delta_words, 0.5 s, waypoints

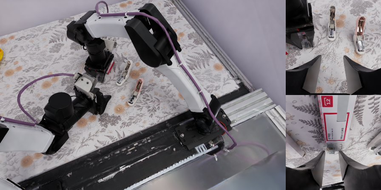R -182 673 444, 0 100 1, 95 0 -32, 32. L -147 621 342, 52 25 82, 85 0 -53, 50. Camera 690, 0 88 47, 100 0 0

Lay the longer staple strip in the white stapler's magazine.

R left 1 down 1 tipaway 0 close 27 L right 0 tipaway 0 close 1
